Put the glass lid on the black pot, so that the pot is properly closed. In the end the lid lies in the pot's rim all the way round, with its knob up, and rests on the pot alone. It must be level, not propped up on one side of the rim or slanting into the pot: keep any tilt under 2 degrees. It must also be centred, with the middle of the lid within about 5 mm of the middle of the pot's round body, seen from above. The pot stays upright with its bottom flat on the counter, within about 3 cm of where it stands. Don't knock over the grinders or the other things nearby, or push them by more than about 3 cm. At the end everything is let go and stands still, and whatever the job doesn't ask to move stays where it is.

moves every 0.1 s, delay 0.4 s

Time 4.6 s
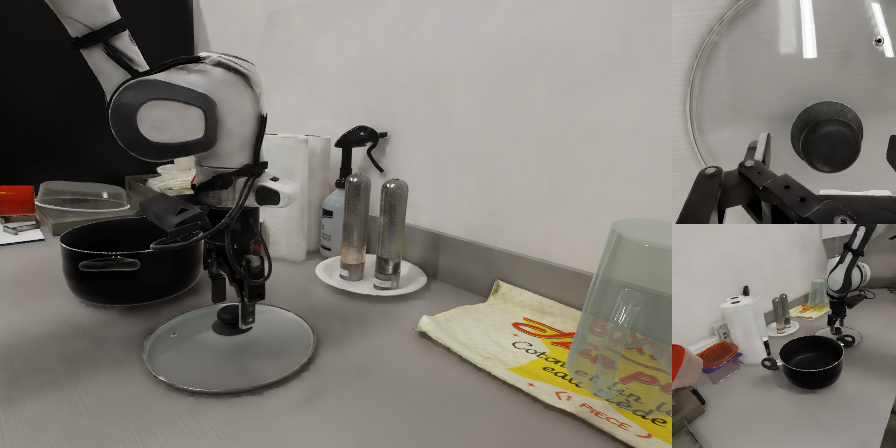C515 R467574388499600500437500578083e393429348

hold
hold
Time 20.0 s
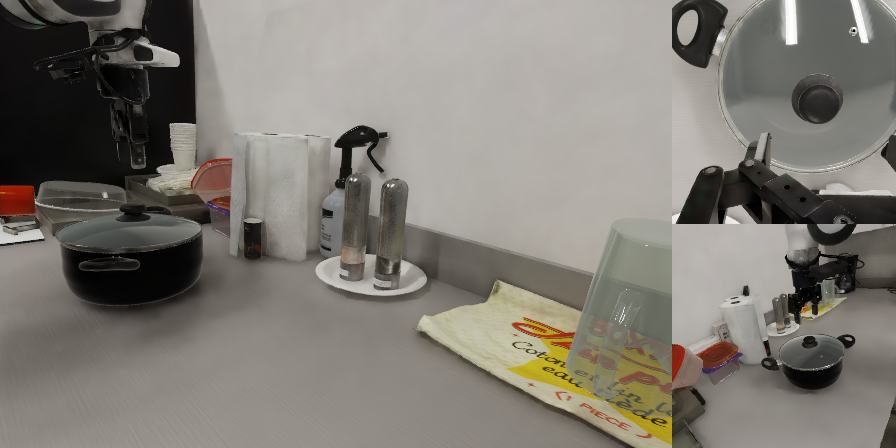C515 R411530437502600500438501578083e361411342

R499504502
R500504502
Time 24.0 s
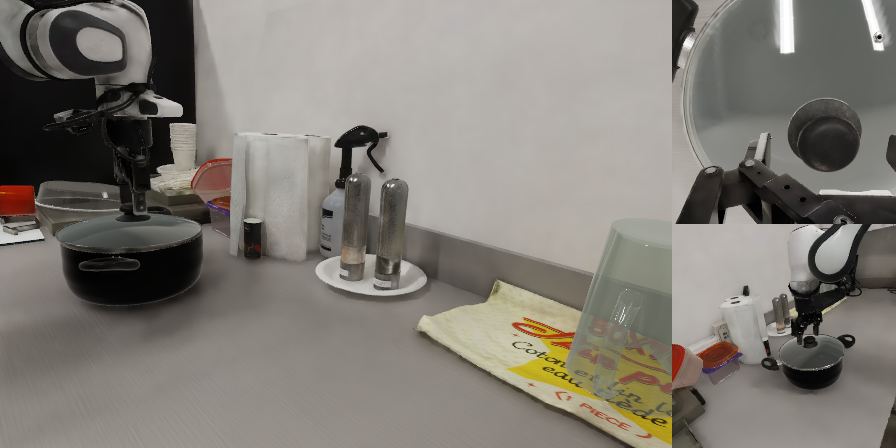C515 R410550437499600500437499578083e367416351

R500497500
R499498500
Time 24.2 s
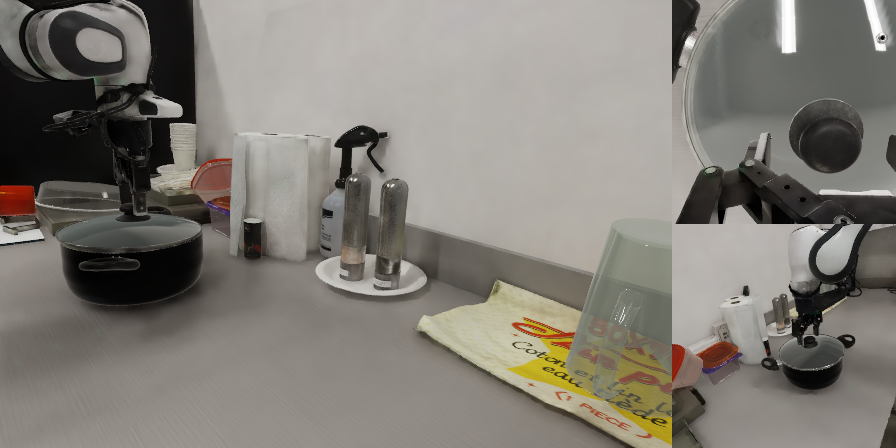C515 R411550437499600500437499577083e367416351

R499498500
hold
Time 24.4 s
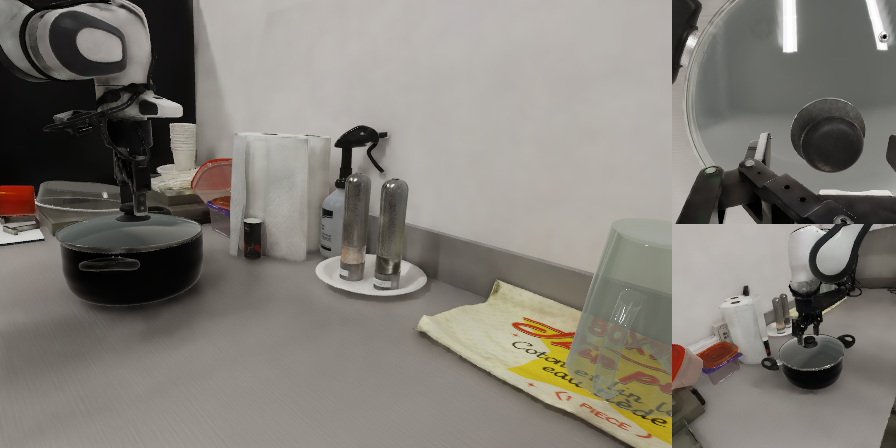C515 R411550437499600500437500577083e367416351

hold
hold
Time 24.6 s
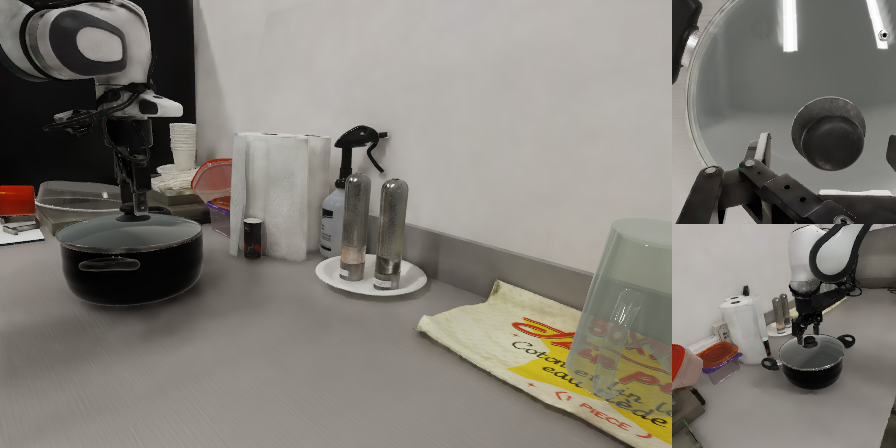C515 R411550437500600500437500578083e367416351

hold
hold
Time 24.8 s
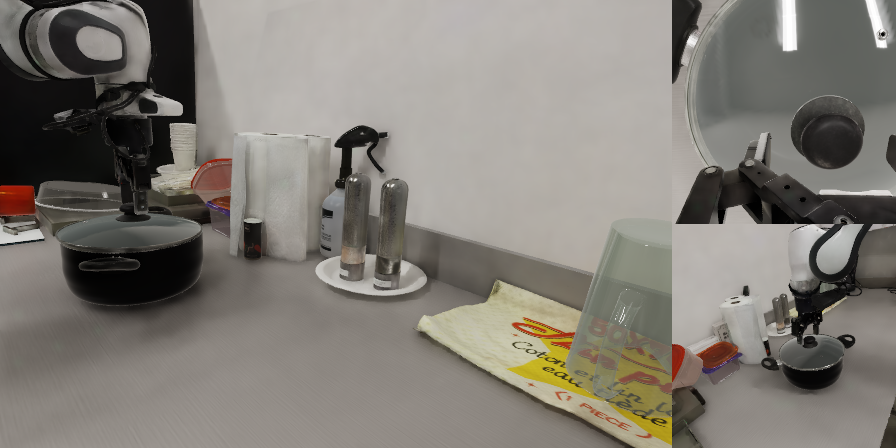C515 R411549437500600500437500578083e367416351

R499500499499500500460
R499500499499500500460
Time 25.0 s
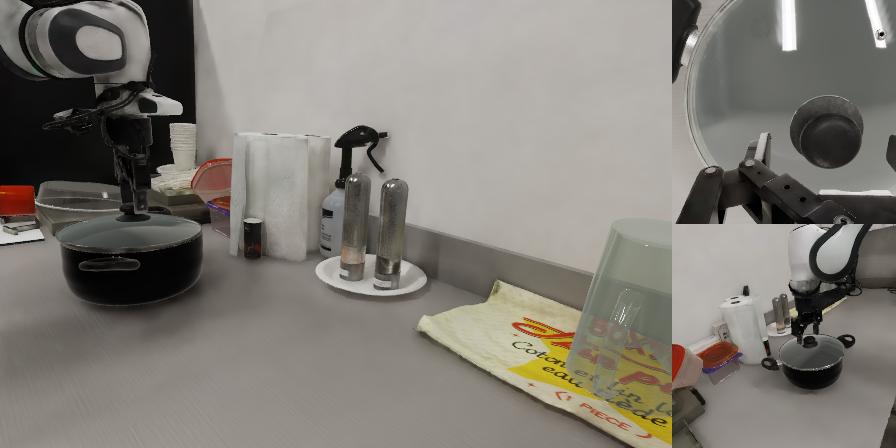C515 R411549437500600501437500578083e367416351

R499500499499500500460
R500500499500500500460
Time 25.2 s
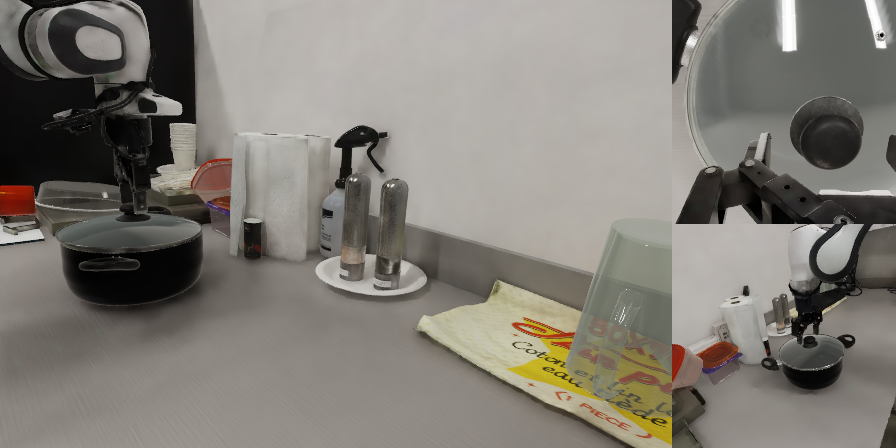C515 R411549437500600500437500578083e367416351

R500500499500500500460
R500500499500500500460
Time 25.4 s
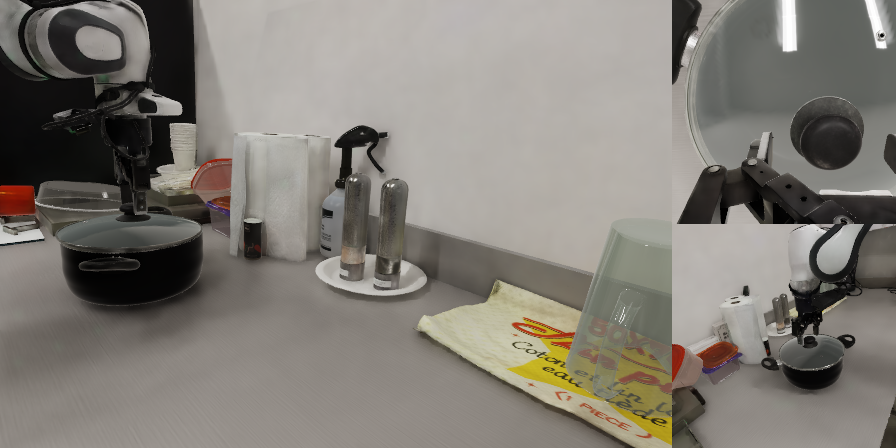C515 R411549437500600500437500578075e367416351

R501500499500500500460
R501500499500500500460
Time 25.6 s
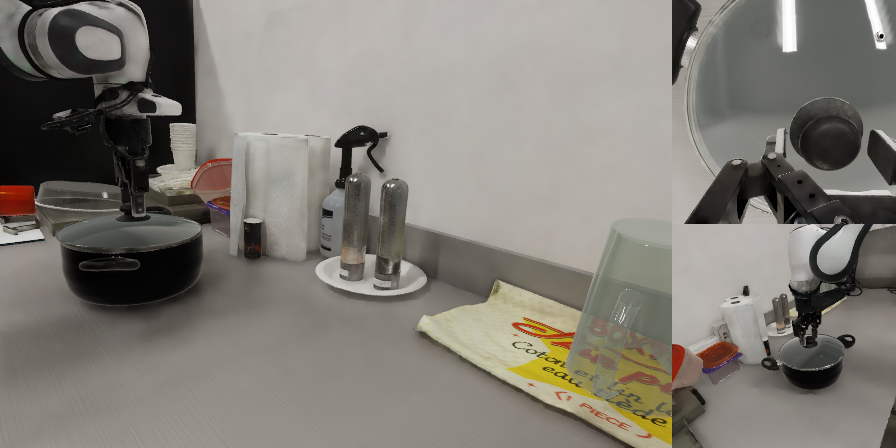C515 R411549437500600500437500578061e367416351

R501500499500500500460
hold
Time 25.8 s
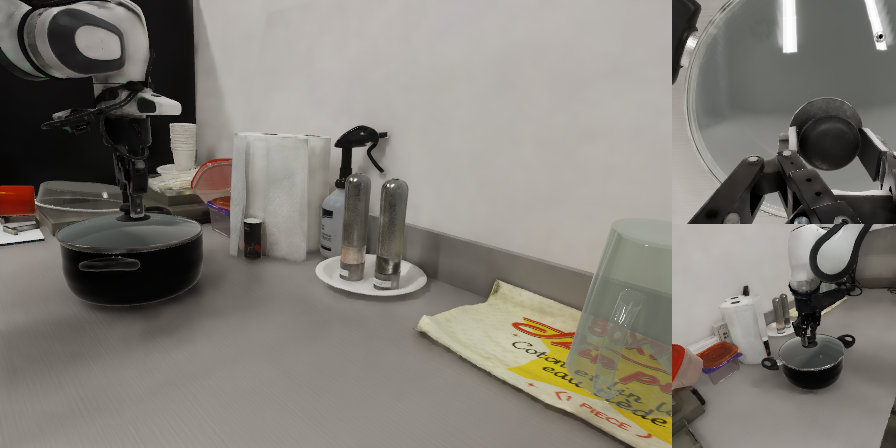C515 R411549437500600500437500578045e367416351

hold
hold
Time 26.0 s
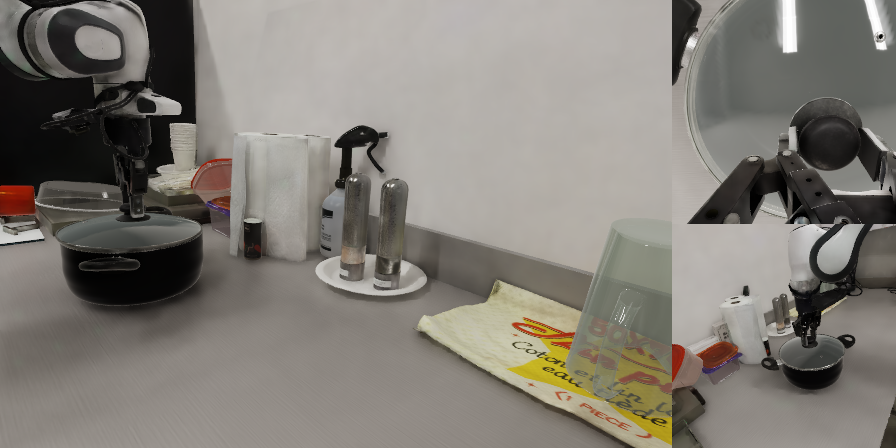C515 R411549437500600500437500578045e367416351

hold
R501492499
R501483499
R501474500
R500466503501500499490
R500468505
R499473505502499499490
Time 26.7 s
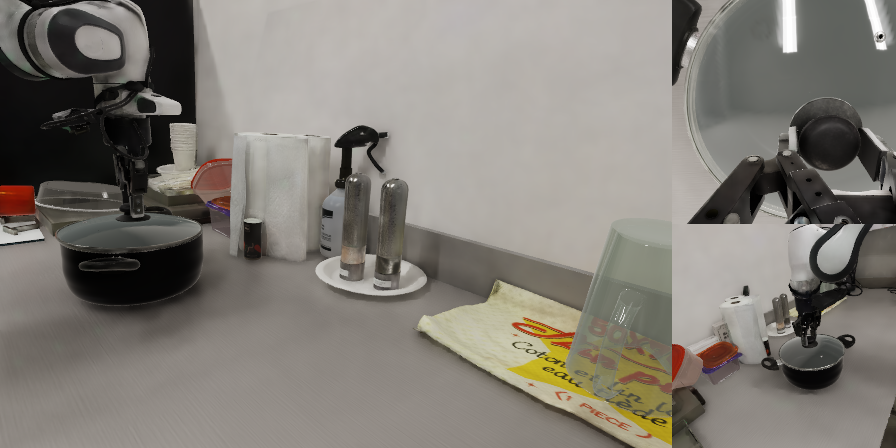C515 R411549436500600500437500578045e367416350

R499483505
R498491505
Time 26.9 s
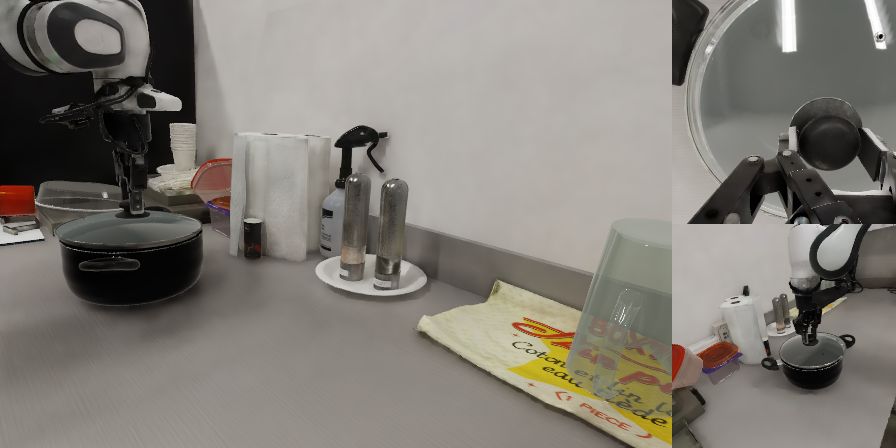C515 R411548436500600499438501578045e366415350

R497495505
R497497505
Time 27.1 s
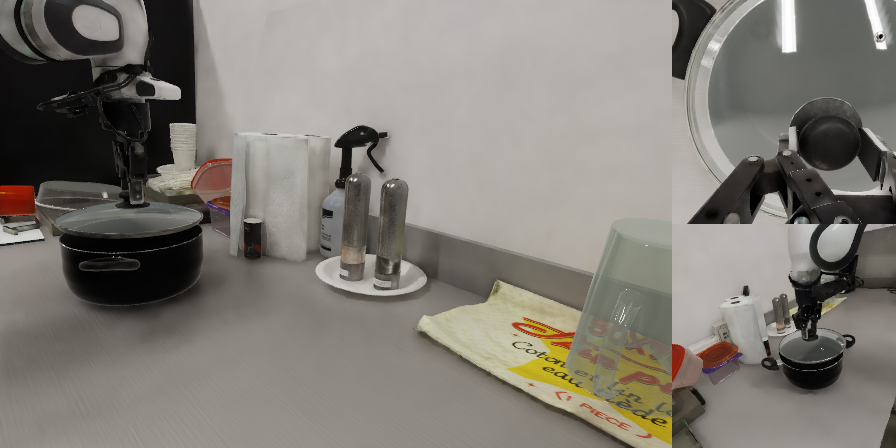C515 R411543436501600500438501578045e365414347

R498497505
R498496505
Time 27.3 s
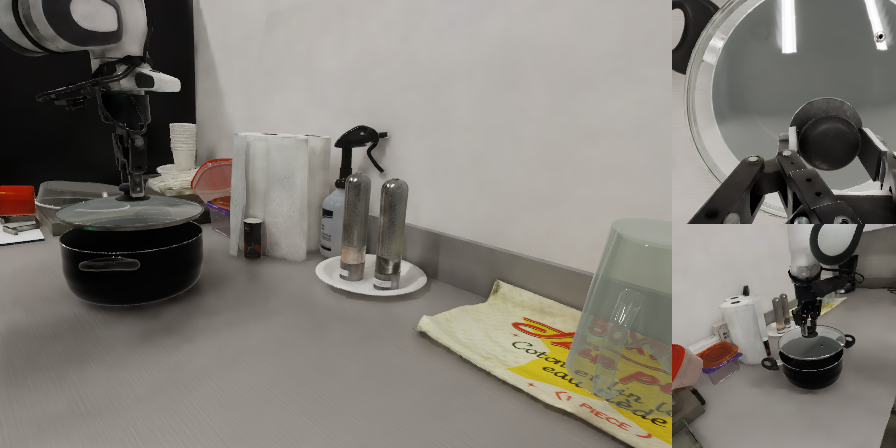C515 R412540436501600500438501578045e364413346

R498497505
R499497505
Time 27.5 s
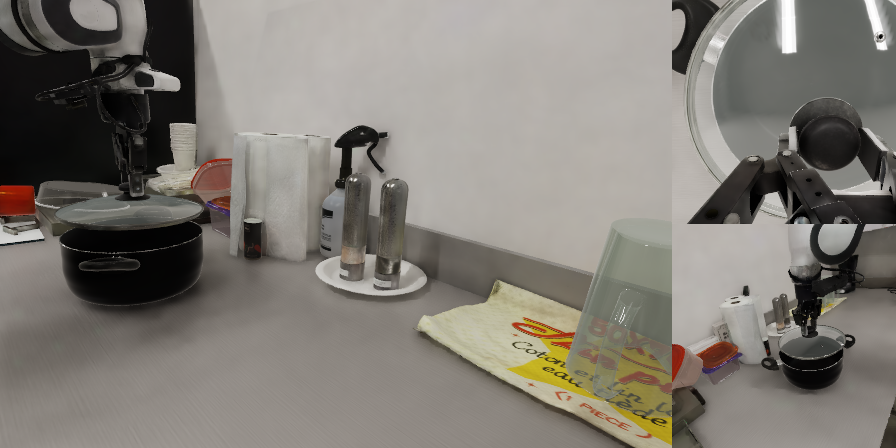C515 R412540436501600500438501578045e364413346

R500498504
R501499503
R501500502
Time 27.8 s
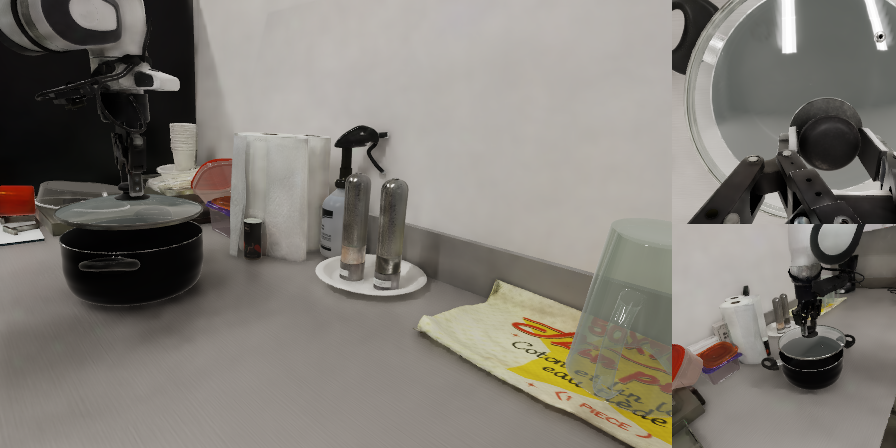C515 R411540436501600501438500578045e364413346

hold
hold
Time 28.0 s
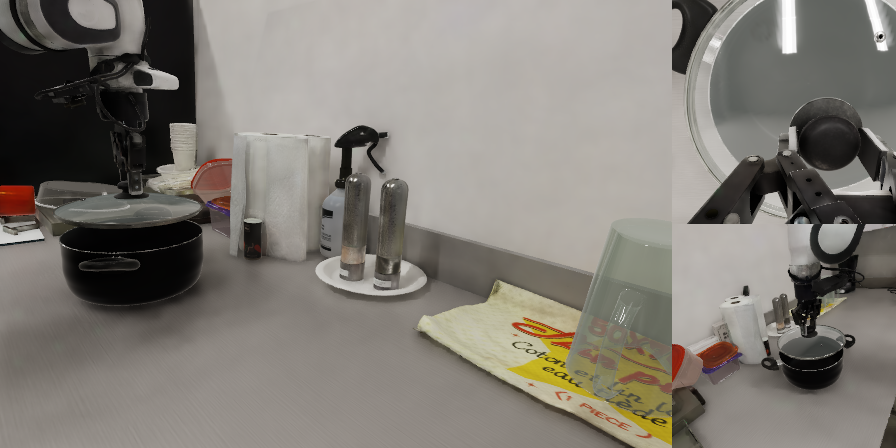C515 R411539437502600501437500578045e364413345

hold
R500508501501500500490
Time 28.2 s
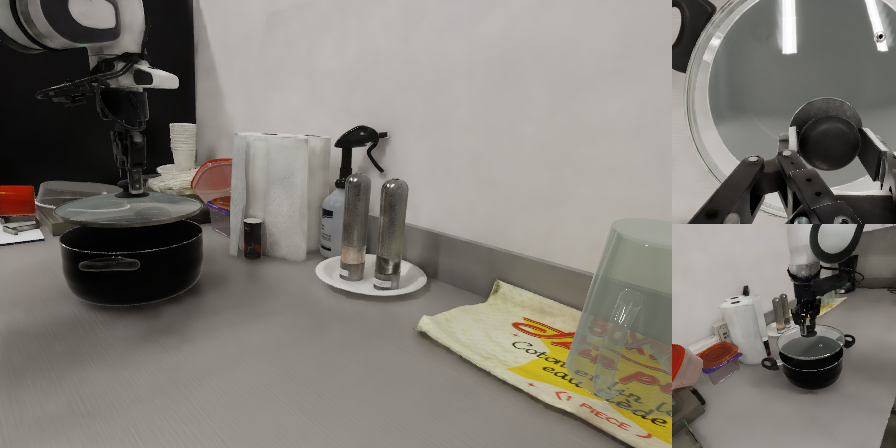C515 R411539437502600501437500578045e363413345

R501514501
R501514501
R501518502503500499490
R501518502503500499490
R501518502504500499490
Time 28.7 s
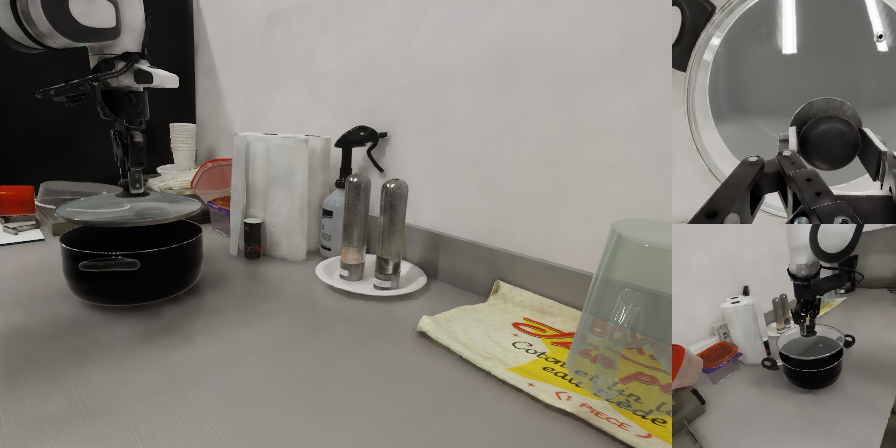C515 R411539437502600501437500578045e364413345

R501516501503500499490
R502515500503500498490
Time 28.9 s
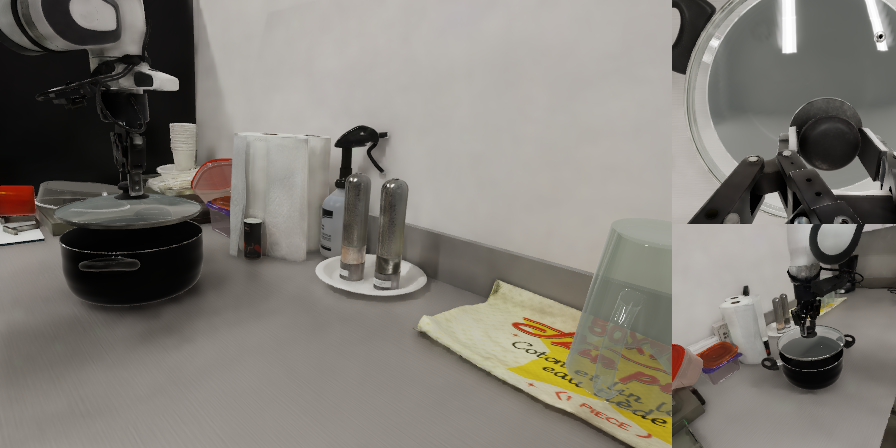C515 R411540437501600501437500578045e364413346

R502515500504500498490
R502512500503500498490
